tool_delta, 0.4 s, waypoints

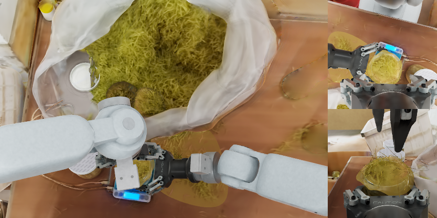R -88 1156 189, -90 44 7, 7 0 100, 85. L -79 1048 188, 0 100 0, -98 0 -17, 101. Camera 1250, 0 96 29, 100 0 0

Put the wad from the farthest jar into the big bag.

R493501507501500500489 L500500500500500500501
